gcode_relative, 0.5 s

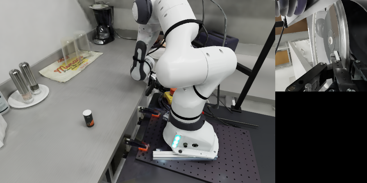R 395 63 -17, -12 -90 -41, 13 40 -91, 14. Camera -485 25 682, 74 25 -62, 32 -95 0

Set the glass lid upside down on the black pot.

G91 G1 X16.8 Y3.8 Z-16.2 A3.2 B-0.1 C0.5 S3.1
